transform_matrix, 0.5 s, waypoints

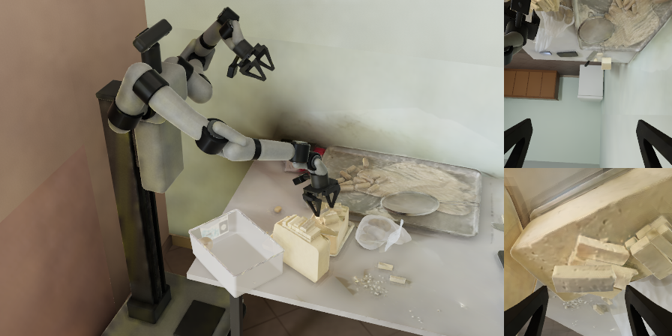R 553 32 134, 23 -11 -97, 46 89 1, 66. L 274 254 478, 78 -1 -63, -1 100 -3, 89. Camera 849 -1448 1317, -29 77 -56, 94 35 0
right matrix: -0.855 0.463 0.234 0.553 0.449 0.886 -0.115 0.032 -0.261 0.007 -0.965 0.134; gripper: 0.066
left matrix: -0.630 -0.014 0.776 0.274 -0.035 0.999 -0.011 0.254 -0.776 -0.034 -0.630 0.478; gripper: 0.089

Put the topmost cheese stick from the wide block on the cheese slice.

right matrix: -0.860 0.456 0.227 0.551 0.442 0.890 -0.114 0.031 -0.254 0.002 -0.967 0.125
